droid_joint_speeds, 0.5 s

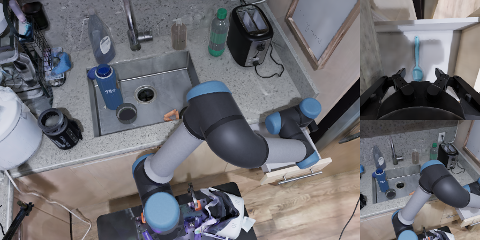R joints -266 -60 100 -130 -86 6, 193 -603 100, 6 1 -100, -100 4 -6, 85. Camera -204 -2 1251, 47 -14 -87, -28 -96 0

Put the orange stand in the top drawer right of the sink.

[0.02, -0.08, 0.02, 0.06, 0.00, 0.07, 0.00]
